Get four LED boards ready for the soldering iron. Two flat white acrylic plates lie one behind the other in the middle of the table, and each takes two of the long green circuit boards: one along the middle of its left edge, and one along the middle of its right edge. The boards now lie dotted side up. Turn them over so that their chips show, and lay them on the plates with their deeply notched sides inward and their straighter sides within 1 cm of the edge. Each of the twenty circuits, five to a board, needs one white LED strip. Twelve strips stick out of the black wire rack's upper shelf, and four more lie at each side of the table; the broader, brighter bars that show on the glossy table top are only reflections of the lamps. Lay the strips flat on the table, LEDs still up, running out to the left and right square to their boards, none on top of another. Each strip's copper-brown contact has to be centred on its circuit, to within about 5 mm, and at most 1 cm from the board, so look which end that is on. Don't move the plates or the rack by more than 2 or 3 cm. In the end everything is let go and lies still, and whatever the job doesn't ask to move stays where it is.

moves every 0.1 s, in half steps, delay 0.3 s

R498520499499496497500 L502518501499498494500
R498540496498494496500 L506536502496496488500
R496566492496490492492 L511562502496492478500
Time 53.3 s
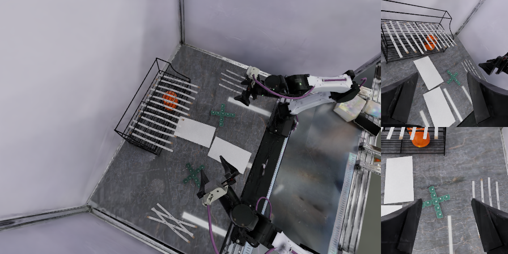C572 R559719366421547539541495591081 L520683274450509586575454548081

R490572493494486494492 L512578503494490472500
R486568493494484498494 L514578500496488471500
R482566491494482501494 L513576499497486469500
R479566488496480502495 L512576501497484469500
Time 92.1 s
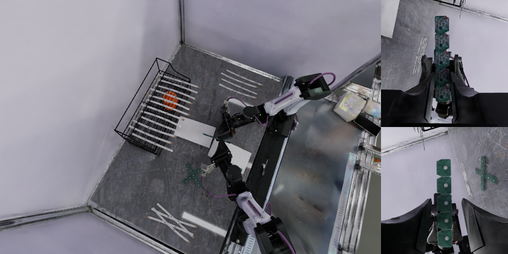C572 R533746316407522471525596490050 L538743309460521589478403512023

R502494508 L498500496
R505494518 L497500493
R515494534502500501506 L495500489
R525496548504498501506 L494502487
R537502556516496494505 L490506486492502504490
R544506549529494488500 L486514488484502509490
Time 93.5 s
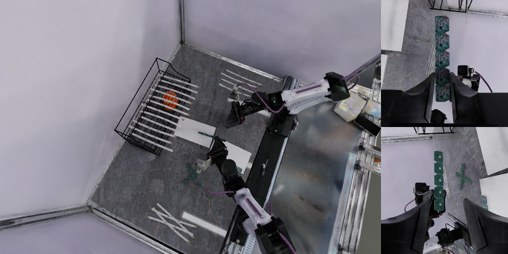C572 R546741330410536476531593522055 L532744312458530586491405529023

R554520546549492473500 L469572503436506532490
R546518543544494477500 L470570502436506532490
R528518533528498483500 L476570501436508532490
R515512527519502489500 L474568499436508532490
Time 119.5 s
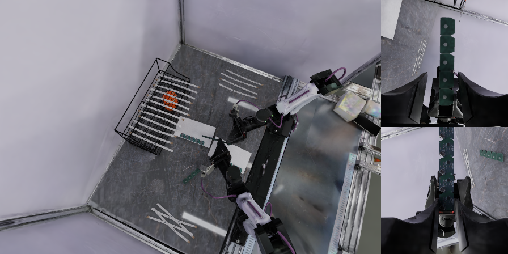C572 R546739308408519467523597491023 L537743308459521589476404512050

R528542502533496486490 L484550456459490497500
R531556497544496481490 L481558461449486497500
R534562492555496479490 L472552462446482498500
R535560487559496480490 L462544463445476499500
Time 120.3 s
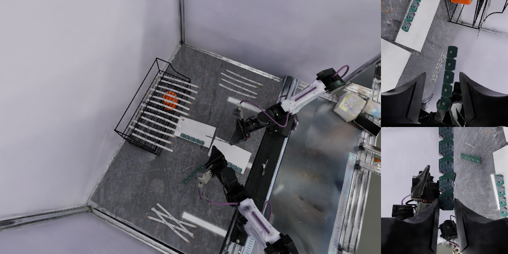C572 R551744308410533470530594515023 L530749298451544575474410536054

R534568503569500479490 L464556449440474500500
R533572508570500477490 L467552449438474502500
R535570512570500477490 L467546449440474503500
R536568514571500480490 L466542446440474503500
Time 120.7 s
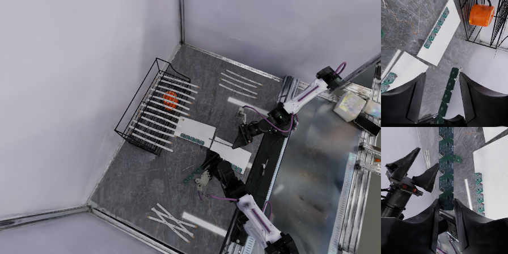C572 R555750305414546477535585539023 L524754293444561556469422554054

R537564517571500480490 L466542443440474503500
R537562517570500482490 L467540442440474503500
R537558520572502483490 L468538440440474503500
R538556523572500483490 L468536440441474506500
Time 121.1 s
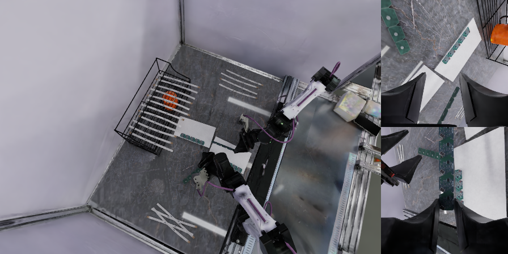C572 R559757302420558488540568561023 L519760289440573533463438570054

R539554524573500484490 L469532438441472506500
R538552526572500483490 L470530437441472506500
R539548528572502486490 L470526437440472508500
R538542530568502488490 L472522438444474508500
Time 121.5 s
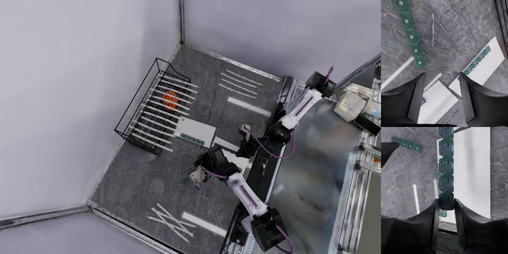C572 R563765299425566503543545578023 L515766285438578508457458580054

R532530536556502492490 L478512442454478508500
R525518538547502495490 L483506443458480508500
R519508539537502498490 L482500447463482509500
R515504532533502501490 L482498452464484510500
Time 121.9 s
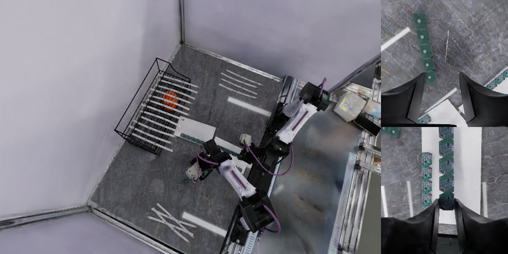C572 R567772297431570519543519588023 L510772282439577483449479583054

R515504527531500501490 L483500453467484509500
R515504527528500502490 L487496455472486510500
R513500528525500502490 L486494457473488508500
R510498528522500503490 L485494458472488510500
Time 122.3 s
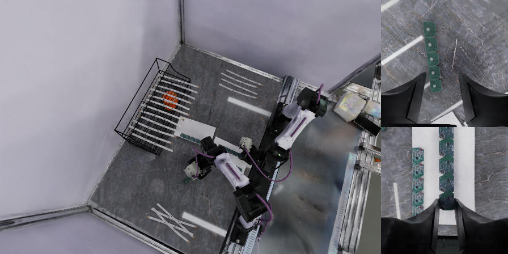C572 R569774298433570526544509589023 L509774279440574469445490583054

R507496526519500503490 L483492460473488508500
R507496526519500503490 L487492462477490509500
R508496524518500505490 L488486463480492508500
R507498522517500504490 L491482467484494509500
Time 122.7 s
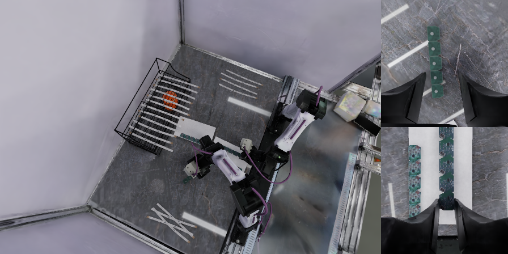C572 R570775298434570528544505590023 L508776278441571462442496581054

R503498517512500503490 L490482469487494508500
R501498513506500502490 L491484470487494508500
R500498507 L491486470487496508500
L493488474488496507500
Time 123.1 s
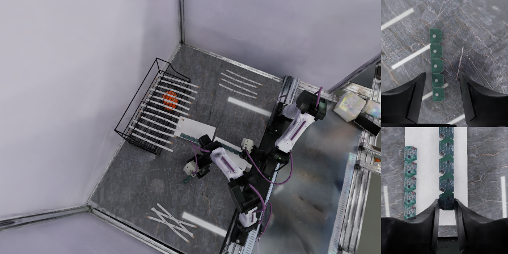C572 R570774300433567532544501590023 L507777277441569458441498581054

L495490482492498504500
L498494489
L499498494
hold
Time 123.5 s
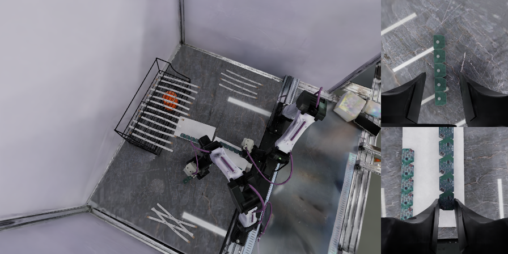C572 R570774301432565534544499590023 L506775274440566455440500580054

hold
hold
hold
hold
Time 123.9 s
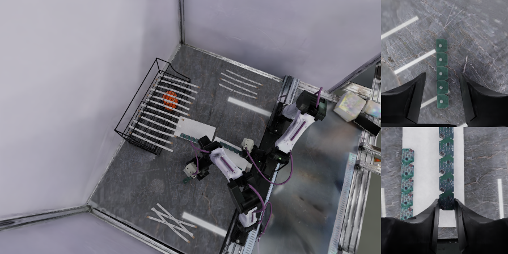C572 R570774301432565534544499590023 L506775273439564453439501579055

R505508511 L502514501501500498494
R509514518 L503526502501500498494
R511518524 L503534502501500498490
R509516518 L506538499499500497494
R505514511 L506538494
R503512509 L507534493
R501508506 L507530493
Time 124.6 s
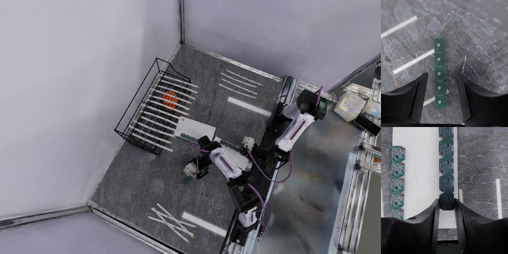C572 R572777304433566535544498590023 L505776274439564454439500579046

R499510502 L507530493
R498512499 L508532491
R498512499 L508530491
R497512501 L508528491
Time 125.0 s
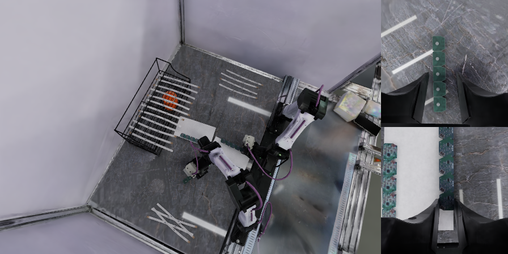C572 R573779306433566534544499590023 L505779274439564454439499579044

R497514501 L508524491
R499512502 L508522491
R501512503 L509520489
R499510504 L509518489
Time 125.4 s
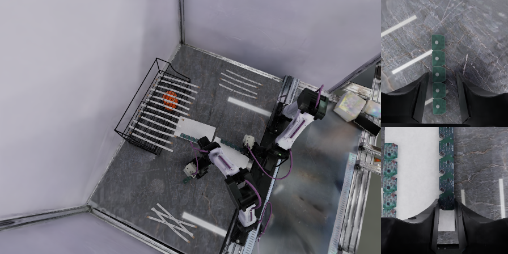C572 R573779306432565533544500590023 L505781274439564454439499579044

R499510504 L509518489
R501510506 L509516489
R501510506 L508514491
R501510506 L506510494
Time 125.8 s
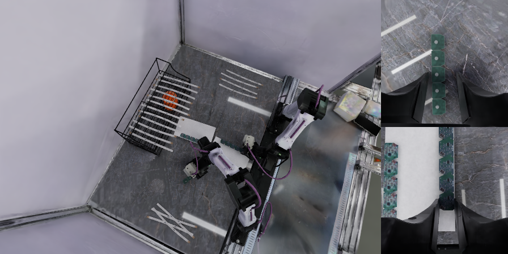C572 R573780306432565533544501590023 L505781274439564454439499579044

R499510504 L504504501
R501508503 L506506499
R502506501 L504504498
L504504498
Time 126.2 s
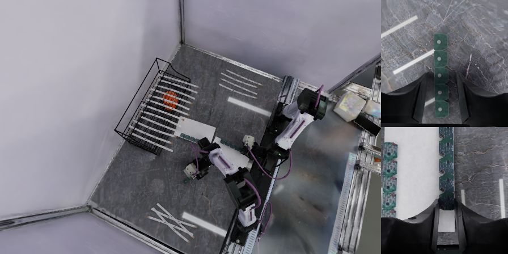C572 R573780306432565533544500590023 L506783273439564453439500579044

L504504498
L504504498
L504504498
L504504498
L504504498
L504504498
R501500498500500500516 L504504498499498497460
R501500498500500500516 L504504498499498497460
R500500500500500500515 L506504499499498497468
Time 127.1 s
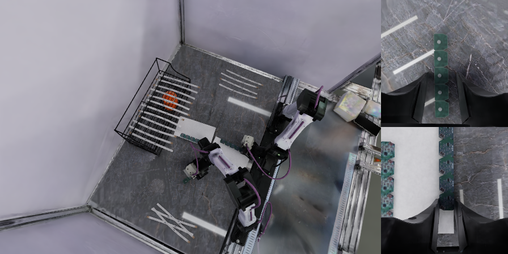C572 R573781306432566534544499590023 L506783273439564453439500579044

L507504497499498497477
L507504497499498497477
L506504499499498497477
L506504499
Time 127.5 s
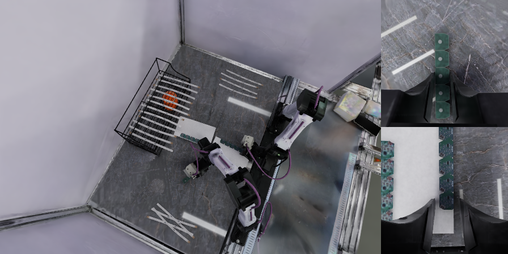C572 R573781306433566534544499590038 L505783273439564453439500579023

L506504499
L506504499
R500496500 L504504501
R501494498 L504504501
R501478498 L503488499498500499490
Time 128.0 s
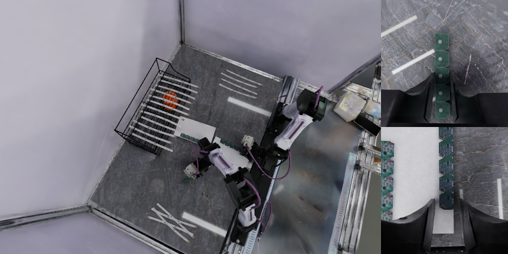C572 R573781306433566534544499590038 L506783273439564453439499579023

R499462497 L503472499497500501490
R493444500489500505500 L503444502496502502490
R484428499477502509500 L501416506498502506490
R471426500462504513506 L498402521511506509490
R466438511456506516506 L495392540526510515490
R466456515452504514509 L500396553544516517490
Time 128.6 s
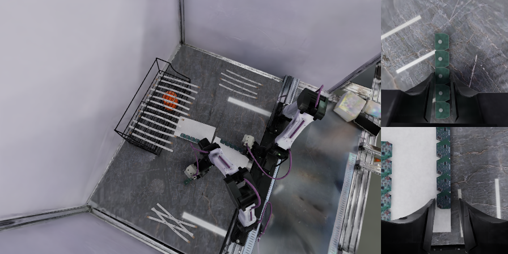C572 R573778307433566533544499590038 L507782271442564450438505578023

R466462508448502516505 L507408562554522517490
R461458498445500518507 L511426563559526513490
R458454494443500520500 L509438569560528511490
R456452490442500522507 L507440579563528511490
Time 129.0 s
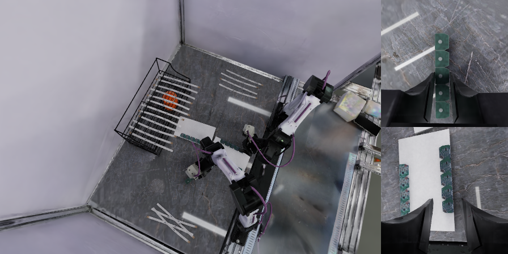C572 R569770311430567524548520586046 L509773272441568456439498579023

R456452490442498522505 L507438584566528513490
R457450488441498523507 L507434587568528514490
R457446488440498525500 L507432587569528512490
R456442487439498527507 L505426590570526513490
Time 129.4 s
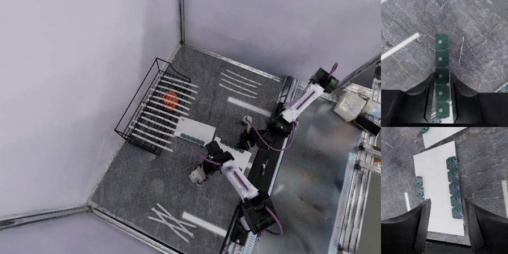C572 R564766314425566510549544575054 L514769276439576478446481582023

R454438486439498527505 L507422591572526515490
R454436486436498527507 L505420590572526515490
R454432486435498529500 L506416588574526516490
R456430487434498530507 L505410590575524517490
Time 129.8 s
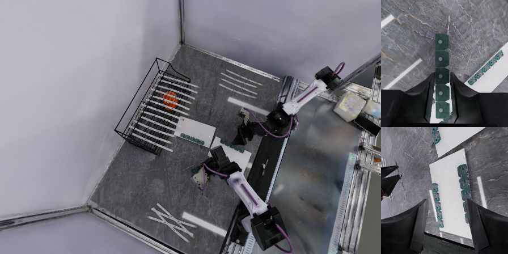C572 R559762317420561498547565560061 L518767282440580504454461580023

R456424487434498530505 L505406590575524517490
R456418487433498532507 L504400592578522516490
R456416487433498535500 L503394589580522517490
R456420490434498533507 L503390586580522517490
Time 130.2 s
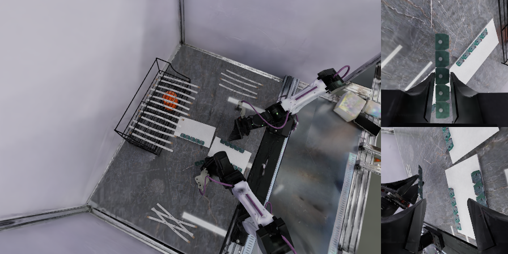C572 R554759319416553487544581540069 L523766288444577530461443572023

R460422492434498533500 L501384585583520517490
R464422493441498530505 L501376585584520518490
R472422491451498530500 L502374580584518518490
R482430488463496526500 L497380570573512517490
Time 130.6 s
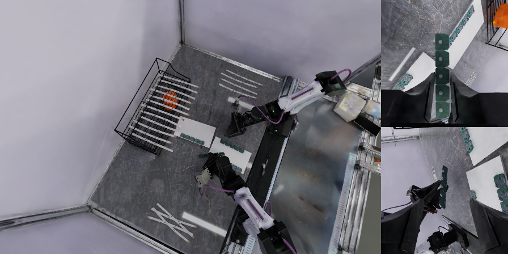C572 R548754321411540479538592514077 L528764295450568553465428560023

R488442489476494522500 L494384563567510516490
R494456491483496518500 L492388555562508515490
R497466493488496514500 L491394549558506515490
R499470494492496512500 L491398542555504515490
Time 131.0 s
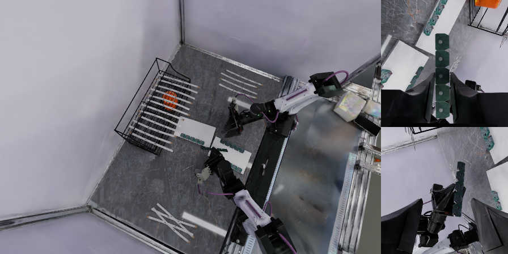C572 R544748321408529474531595496080 L531760302456554572469416544023

R499472494493496510500 L489400538549502516490
R499476494494496508500 L491400535549502516490
R498480496497498508500 L492400533548504515490
R498486499 L493404532548504515490
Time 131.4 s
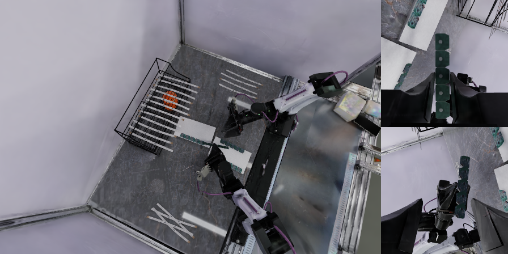C572 R543746320407525472528596492080 L532758306459544580470411534023

R500492500 L491408528542502513490
L488410521538500516490
L486410517533498515490
L486414514530496516490
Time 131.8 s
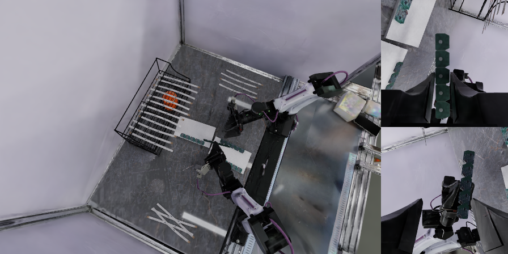C572 R543744320407521471525596490080 L533756308462537585470408527023

L486420514529496514490
L484420513529496514490
L485424512526496515490
L486434510523496513490
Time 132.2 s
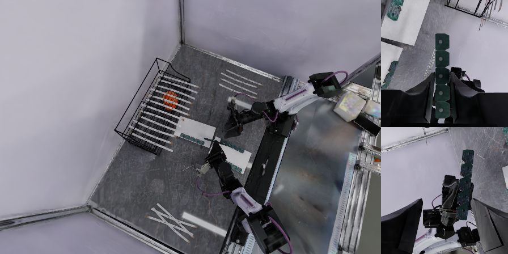C572 R543744320407521471525596490080 L533755309463534586471407524023

L489444509519496511490
L493458507513498509490
L494474506508498506490
L495486504
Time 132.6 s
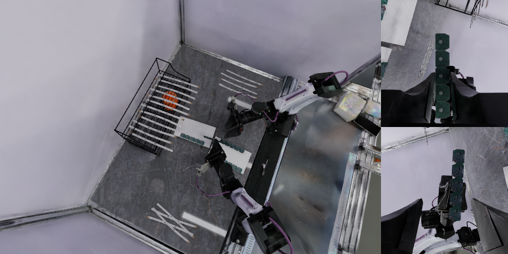C572 R543743320407520471524597490080 L533749310462526589474405517023

L495492504
L496498502
L498498503
hold
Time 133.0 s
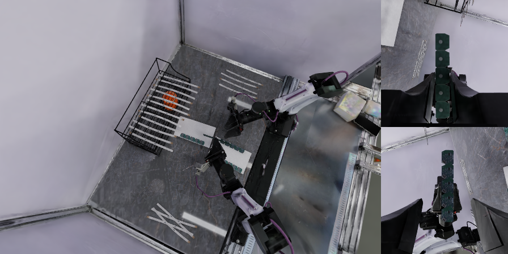C572 R543743320407520471524597490080 L532746311460521589476404512023

hold
L500504500
L500506500
L500508500
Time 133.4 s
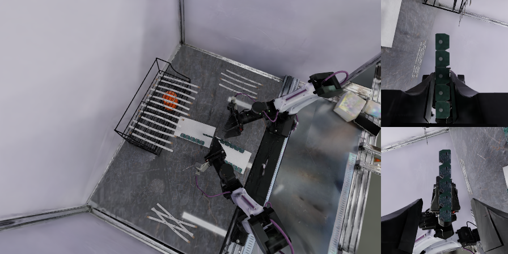C572 R543743320407521471524597490080 L532745311460520589477403511023

L500506500
L500506500
L500506500
R498498496 L500506500
R494496491 L500506500
R491494482 L501506498
R485492476502500501500 L503506499
R484490477 L503506499
R477488480 L502504501
R475482483
R477480484 L502504501
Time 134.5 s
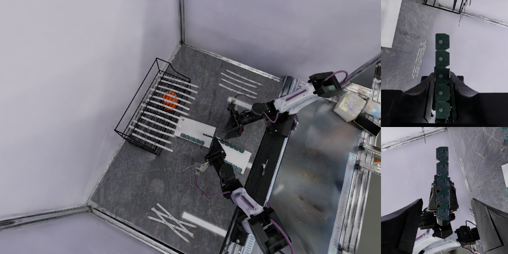C572 R544744318407522470526596491080 L531745311460520589477403511023

R478480483
R478480483
R476482482
R477482480
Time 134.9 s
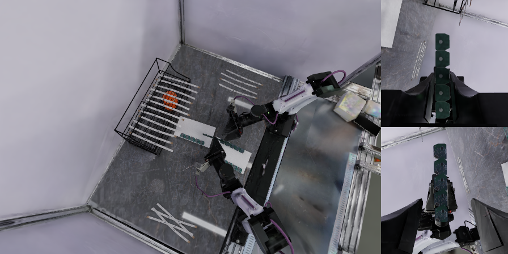C572 R543745316408523470526596492080 L531745311460520589477403511023

R477478484497502505500
R478476486496502507500
R479474488497502508500
R481476489497502508500
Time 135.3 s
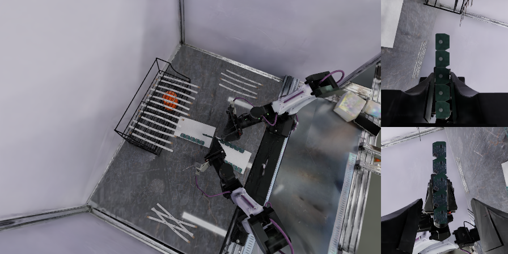C572 R542746314408524470527596493080 L531745311460521589476404512023

R482472491497502508500
R482472491496502507500
R482470491494502508500
R482472491496502507500
